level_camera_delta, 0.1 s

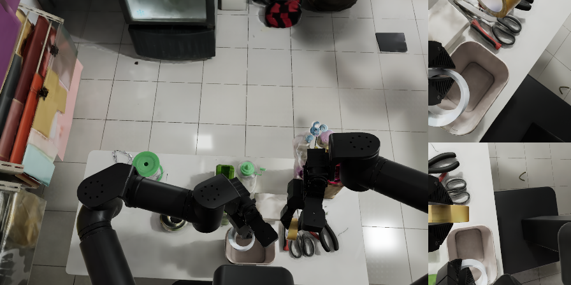R 210 993 195, -2 95 -32, -99 3 16, 24. L 97 1082 190, 20 97 -10, -82 11 -57, 12. Camera 1262, -1 91 41, 100 2 0

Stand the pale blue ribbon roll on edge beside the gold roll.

R444523486497502499485 L470485540477479477488
